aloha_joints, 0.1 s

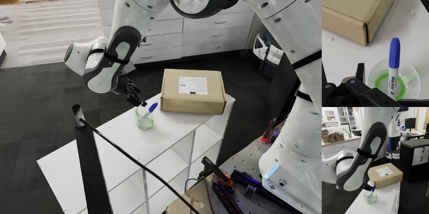R joints 30 48 -4 -93 -29 109 -29, 537 147 156, -17 -65 -74, -96 27 -1, 85. Camera -82 502 769, 59 -43 -68, -59 -81 0
[0.527, 0.840, -0.061, -1.620, -0.503, 1.905, -0.513, 0.97]

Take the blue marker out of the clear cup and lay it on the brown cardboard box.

[0.518, 0.853, -0.069, -1.650, -0.511, 1.949, -0.504, 0.51]
